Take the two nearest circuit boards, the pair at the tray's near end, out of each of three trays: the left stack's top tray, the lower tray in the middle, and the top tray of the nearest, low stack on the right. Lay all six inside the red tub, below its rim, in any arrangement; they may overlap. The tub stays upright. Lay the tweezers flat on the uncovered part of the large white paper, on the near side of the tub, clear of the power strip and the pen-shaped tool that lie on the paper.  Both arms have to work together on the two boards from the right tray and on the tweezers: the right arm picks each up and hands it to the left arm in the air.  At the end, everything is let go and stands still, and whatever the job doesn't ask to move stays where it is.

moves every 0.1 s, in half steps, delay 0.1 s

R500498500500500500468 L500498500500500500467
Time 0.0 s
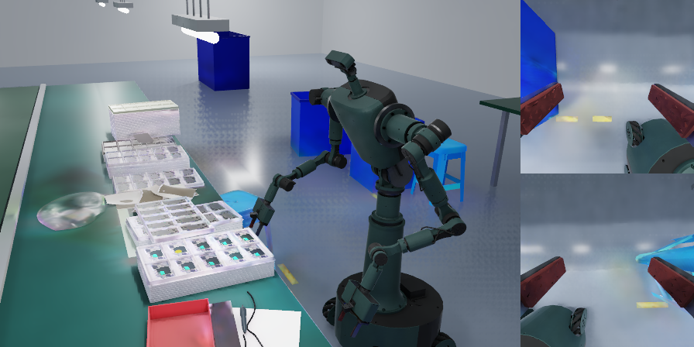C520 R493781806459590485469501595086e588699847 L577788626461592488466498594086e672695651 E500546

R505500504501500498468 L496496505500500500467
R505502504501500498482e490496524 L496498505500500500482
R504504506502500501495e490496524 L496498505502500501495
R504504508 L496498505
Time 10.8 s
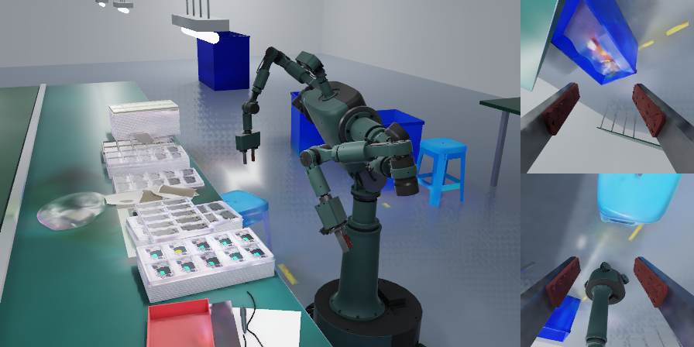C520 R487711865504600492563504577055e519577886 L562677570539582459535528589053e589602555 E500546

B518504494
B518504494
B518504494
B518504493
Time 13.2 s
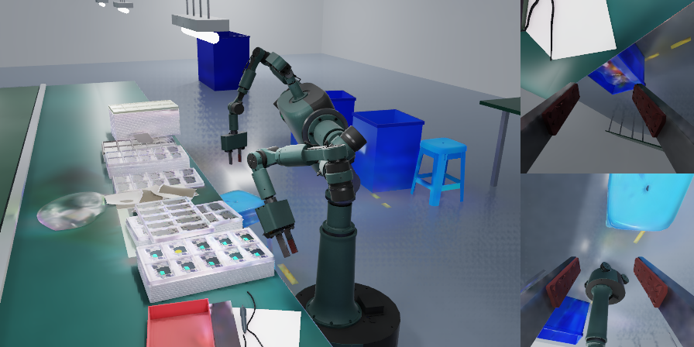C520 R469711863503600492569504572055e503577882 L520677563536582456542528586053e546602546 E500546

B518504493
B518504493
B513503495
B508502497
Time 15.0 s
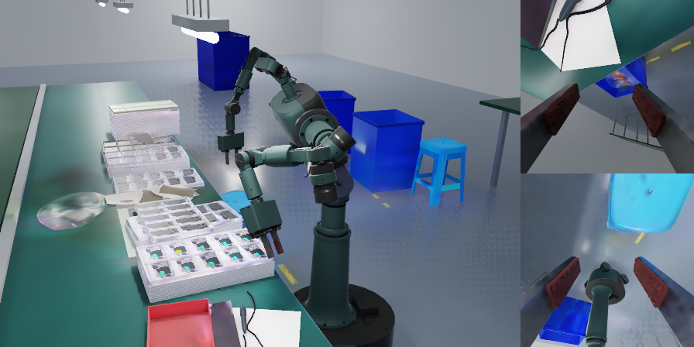C520 R465711863503600492570504571055e500577882 L509679565531585457548525584053e536604545 E511562

L469534551520526504500e485522501
L467536563526532504500e487528502
L467536576527534507500e487534502
L470534585529534507500e487536502
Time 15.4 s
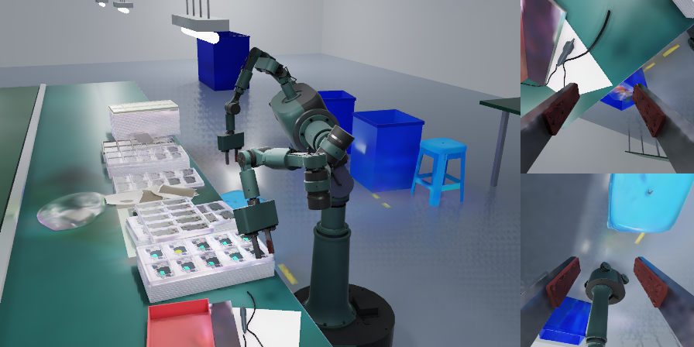C520 R465711863503600492570504571055e500577882 L501686579517593467566514574053e534609546 E511562

L476532589531536508500e489540501
L479526592531534508500e493540502
L486520588529532507500e493540502
L489512580527528509500e499536502
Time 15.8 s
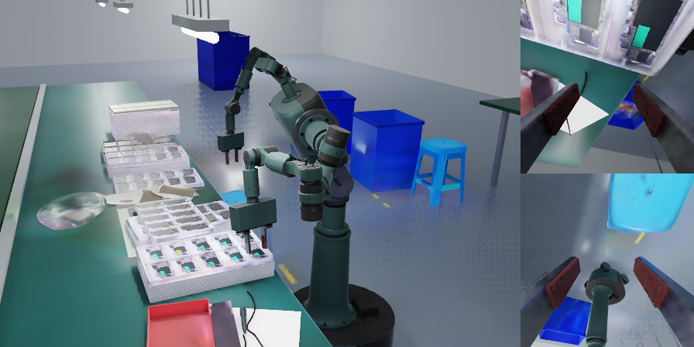C520 R465711863503600492570504571055e500577882 L496692598505599487583503556053e532617546 E511562

L495508568523522505500e500532500
L499504550518516504500e502524501
L499502529510508503500e502514501
L499502510e502504501
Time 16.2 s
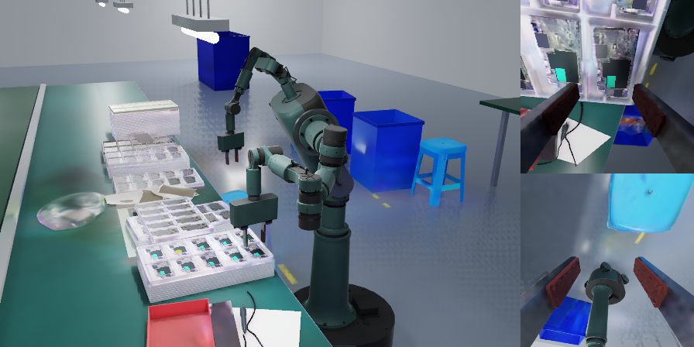C520 R465711863503600492570504571055e500577882 L495693609500600500589500546053e531622546 E511562

hold
hold
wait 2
L503516505e502508501
L508546513502502501500e502522501
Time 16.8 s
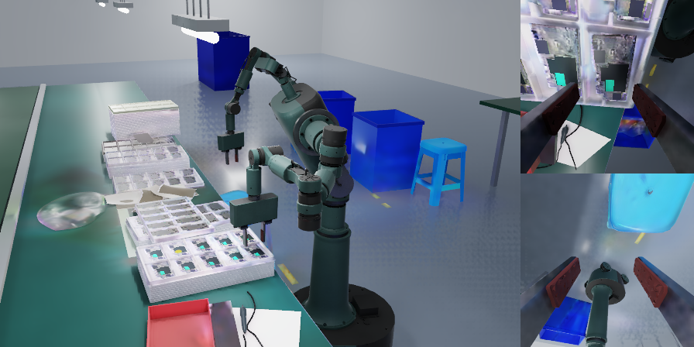C520 R465711863503600492570504571055e500577882 L495694610499600500589501545053e531624547 E511562

L512552516504502501500e504524501
L508526509e504512499
L502504501
hold
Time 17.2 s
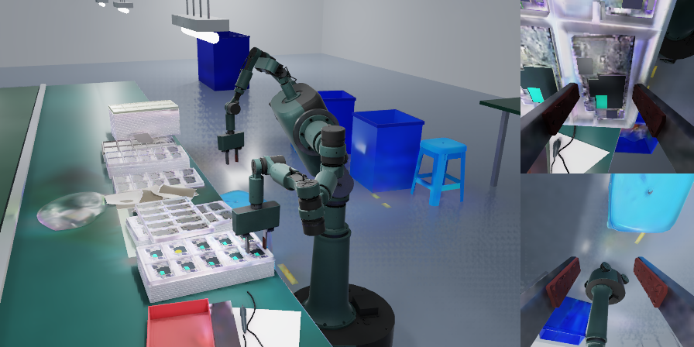C520 R465711863503600492570504571055e500577882 L496701612499600501590500544053e531626547 E511562

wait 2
L500502500
L501504498
L501504498
L500504500
L498504499
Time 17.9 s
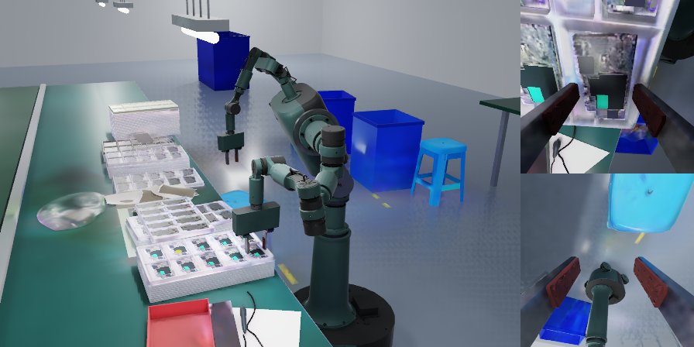C520 R465711863503600492570504571055e500577882 L496701612499600501590500544053e532627547 E511562

L498504499
L500504500
L500506500
L500506500
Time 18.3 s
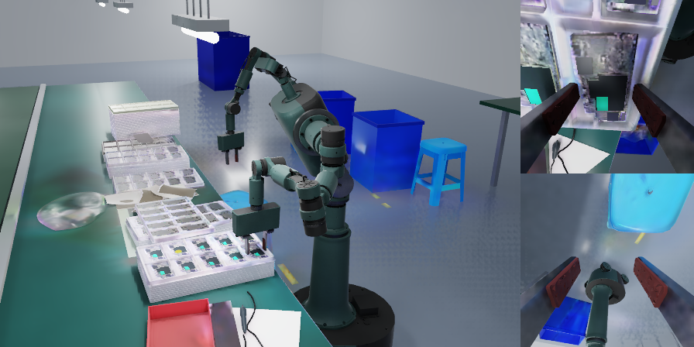C520 R465711863503600492570504571055e500577882 L496702612499600501590500544053e532627547 E511562

L500504500
L500504500
hold
hold
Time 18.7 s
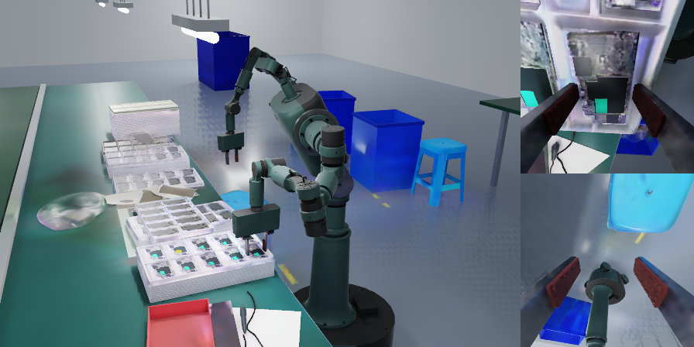C520 R465711863503600492570504571055e500577882 L496703612499600502590500544053e532627547 E511562

hold
hold
L500500500500502500460
L500500500500500500460
L500500500500500500460
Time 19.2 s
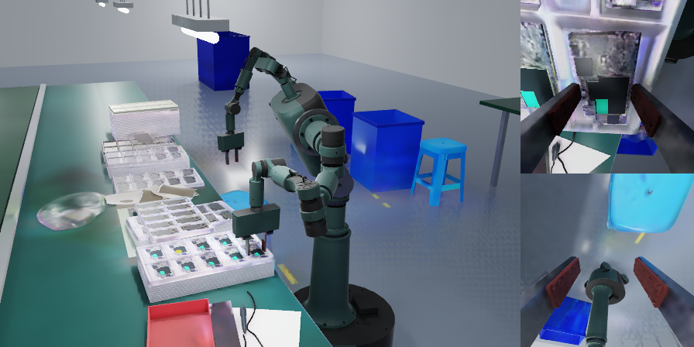C520 R465711863503600492570504571055e500577882 L496703612499600501590500543049e532627547 E511562

L500500500500500500460
L500500500500500500460
L500488500
L500476500
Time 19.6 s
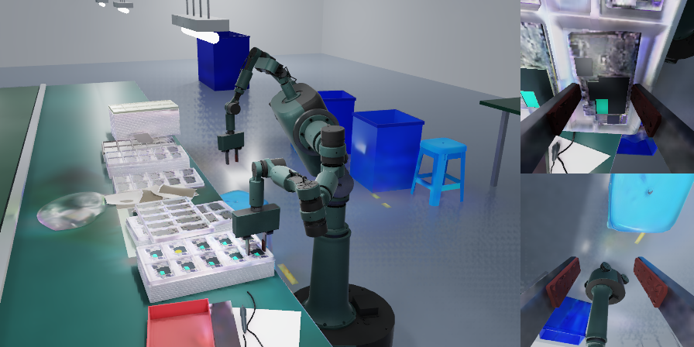C520 R465711863503600492570504571055e500577882 L497702612500600502590500544049e532627547 E511562

L500472500
L500472500
L498472499
L498472499
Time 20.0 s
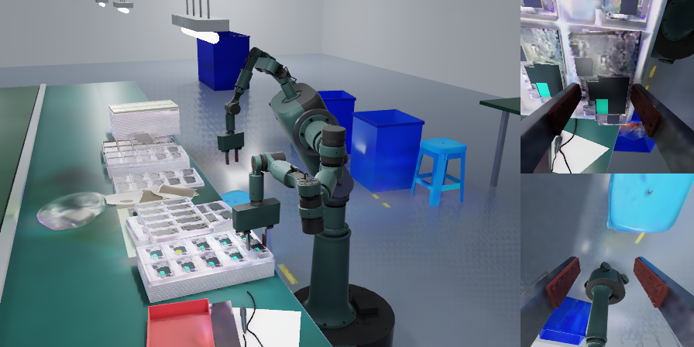C520 R465711863503600492570504571055e500577882 L497696612500600502590500544049e531624547 E511562

L498472499
L498472499
L500472500
L500472500
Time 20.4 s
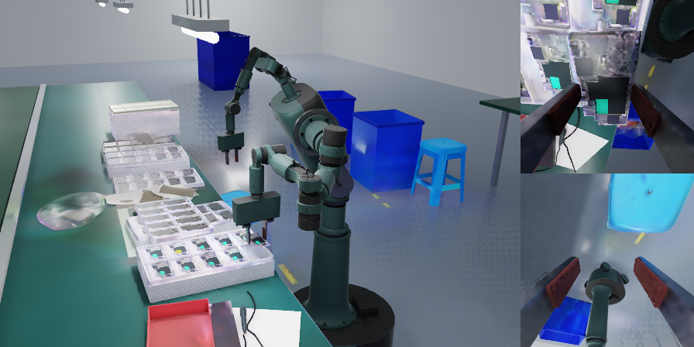C520 R465711863503600492570504571055e500577882 L497690612500600502590500544049e531622546 E511562

L498484499
L498496499
hold
hold
